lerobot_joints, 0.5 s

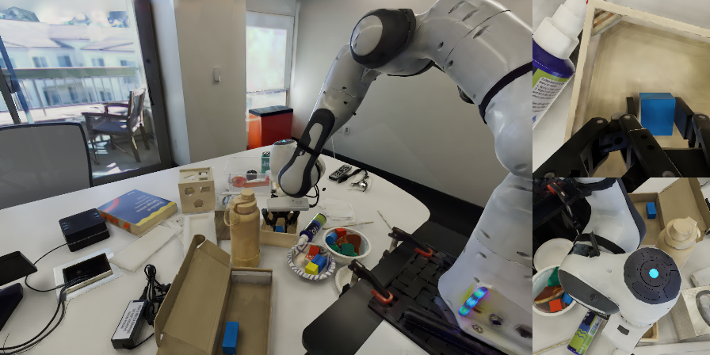R joints -14 57 10 -109 -27 162 53, 560 -11 18, -4 2 -100, 59 81 -1, 39. Camera 22 541 631, 67 -59 -46, -65 -76 2
{"j1.pos": -14.2, "j2.pos": 57.1, "j3.pos": 9.5, "j4.pos": -108.7, "j5.pos": -27.4, "j6.pos": 162.1, "j7.pos": 52.8, "grip.pos": 45}

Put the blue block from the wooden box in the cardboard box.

{"j1.pos": -12.5, "j2.pos": 57.1, "j3.pos": 7.7, "j4.pos": -109.0, "j5.pos": -28.5, "j6.pos": 164.5, "j7.pos": 55.3, "grip.pos": 0}
